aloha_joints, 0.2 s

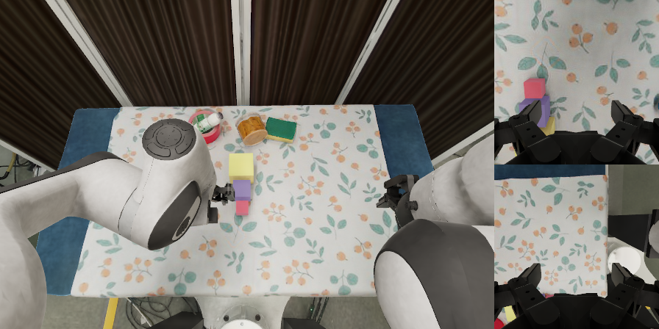R joints 0 -41 1 -155 0 113 45, 326 -245 306, -1 -1 -100, -100 -2 1, 85. L joints -21 -3 1 -150 2 147 109, 408 103 140, 1 2 -100, -7 100 2, 85. Camera 242 -17 773, 39 3 -92, 5 -100 -2
[-0.375, -0.061, 0.025, -2.616, 0.041, 2.557, 1.899, 0.99, 0.007, -0.713, 0.012, -2.698, -0.005, 1.973, 0.786, 1.00]

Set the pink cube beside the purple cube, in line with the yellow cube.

[-0.349, -0.229, 0.069, -2.693, 0.022, 2.458, 2.003, 1.00, 0.007, -0.713, 0.012, -2.698, -0.005, 1.973, 0.786, 1.00]
